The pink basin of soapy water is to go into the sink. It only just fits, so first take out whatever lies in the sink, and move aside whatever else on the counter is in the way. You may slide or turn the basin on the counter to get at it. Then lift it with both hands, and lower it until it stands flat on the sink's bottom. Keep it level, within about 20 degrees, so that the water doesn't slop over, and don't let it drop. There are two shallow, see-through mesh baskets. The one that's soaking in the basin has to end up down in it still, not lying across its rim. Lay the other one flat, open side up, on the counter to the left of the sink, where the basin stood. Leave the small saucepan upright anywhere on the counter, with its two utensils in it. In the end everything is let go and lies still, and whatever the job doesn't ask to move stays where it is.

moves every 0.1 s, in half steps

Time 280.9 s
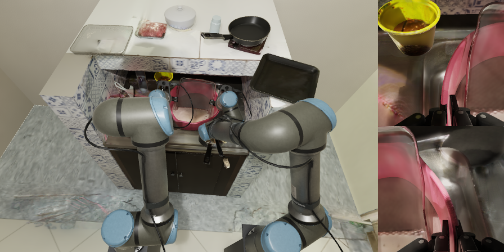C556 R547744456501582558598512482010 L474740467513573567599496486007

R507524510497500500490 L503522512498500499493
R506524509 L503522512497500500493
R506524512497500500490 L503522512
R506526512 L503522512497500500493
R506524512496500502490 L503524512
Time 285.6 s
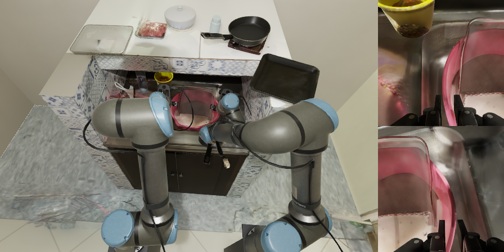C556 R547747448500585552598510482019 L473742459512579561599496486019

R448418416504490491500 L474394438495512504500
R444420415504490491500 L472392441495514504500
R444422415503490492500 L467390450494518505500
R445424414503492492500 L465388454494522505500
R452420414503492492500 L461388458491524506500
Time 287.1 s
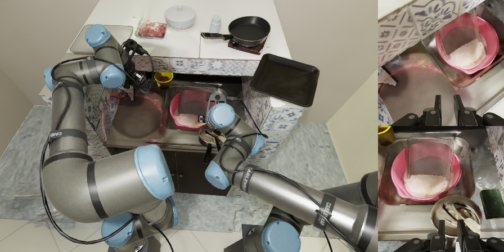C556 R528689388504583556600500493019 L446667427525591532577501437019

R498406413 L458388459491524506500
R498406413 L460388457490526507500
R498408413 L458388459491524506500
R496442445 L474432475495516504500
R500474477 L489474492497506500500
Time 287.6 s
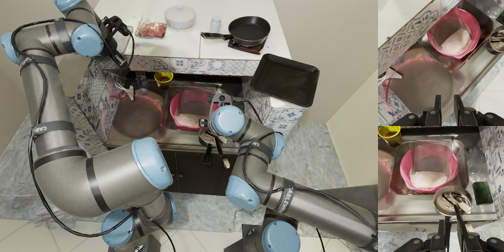C556 R527671371503583556600500494019 L438644419526594523566500425019

L502504501
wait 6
L494500505500502503500
L478496519504510508500
L456494542508522513500
L433490562511534518500
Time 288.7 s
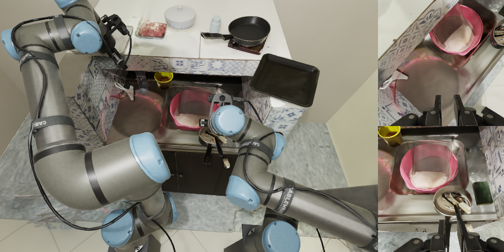C556 R527671371503583556600501494019 L434644424523595523559505419019

L414492578512542524500
L401492586512546527500
L392496591511548528500
L387500590510550530500
L389504584507550530500
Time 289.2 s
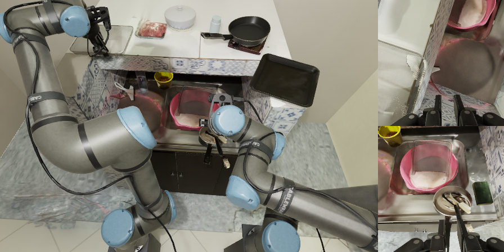C556 R527671371503583556600501494019 L411643444511596525522522405019

L399506574506546529500
L412506561505538524500
L431508548504528518500
L454506528502518511500
L478504513501508506500
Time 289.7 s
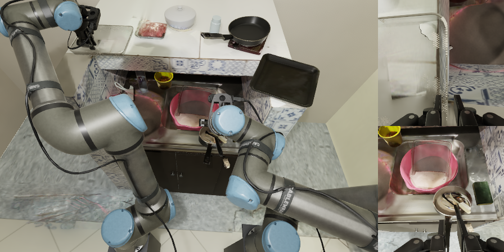C556 R527671371503583556600501494019 L395644455502597526494526404019

L493500502
hold
hold
hold
L499510502500500500517
L499516504500500500517
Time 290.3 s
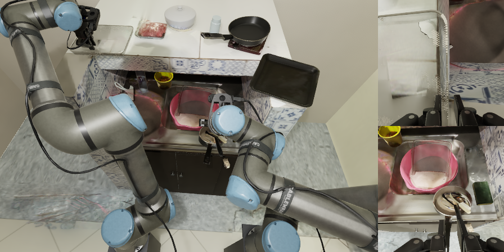C556 R527671371503583556600501494019 L395645456502597526493526404025

L501520506500498500517
L501516506500498500506
L502516504
L502514504
L503512502
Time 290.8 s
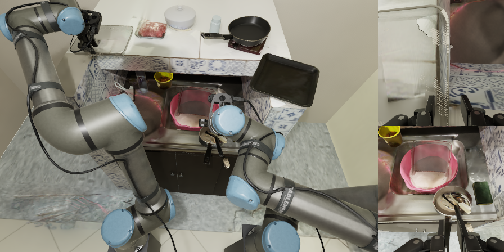C556 R527671371503583556600501494019 L395649457502597526494526404036

L502510504
L502510501
L500510503
L502510501
L502504501
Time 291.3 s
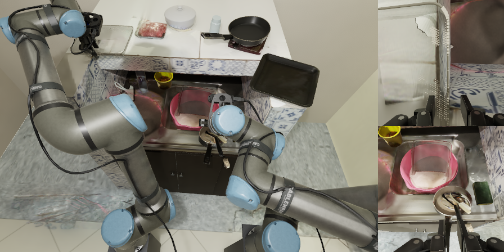C556 R527671371503583556600501494019 L395652458502597526494526404036

L503506502
L502504501
L502504501
L502506501
L502502501
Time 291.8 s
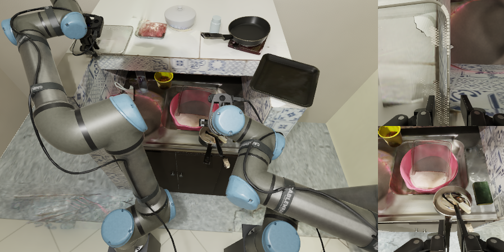C556 R527671371503583556600501494019 L395653458502597526494526404036

L502502501
L502504501
L502504501
L502504501
L502504501
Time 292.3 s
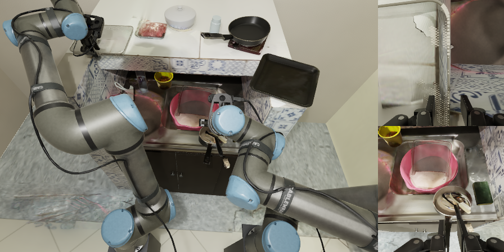C556 R527671371503583556600501494019 L395654458502597526494526404036

L502504501
L502506501
L502504501
hold
hold
